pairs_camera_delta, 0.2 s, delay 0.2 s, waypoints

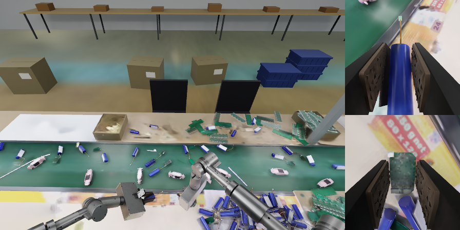R 93 426 808, 0 75 66, 65 -50 57, 24. L -109 408 818, 67 24 70, 47 58 -66, 22. Base. Camera 890, 0 -75 -66

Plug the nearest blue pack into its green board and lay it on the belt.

R: position x=-8 y=-6 z=-10 rotation rx=-0.1 ry=-5.8 rz=-5.2 grip=-1 | L: position x=+3 y=-4 z=-17 rotation rx=-0.9 ry=+1.8 rz=+2.8 grip=-22 | base forward=+0 left=+0 turn_left=+0.0
